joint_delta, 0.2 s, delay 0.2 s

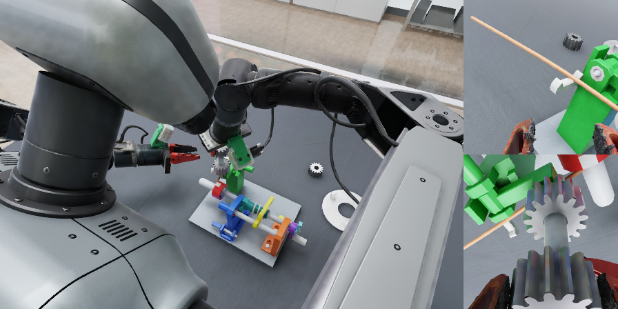R joints 43 168 -62 -12 -80 -133, 371 45 218, 15 24 -96, -87 49 -1, 42. L joints 4 119 -44 128 34 -104, 376 139 134, 69 -68 -24, -64 -73 24, 28. Camera 4 -197 696, 57 33 -76, 50 -87 0

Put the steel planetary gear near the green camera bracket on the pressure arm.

R481500500486495496458 L500500500500500500501
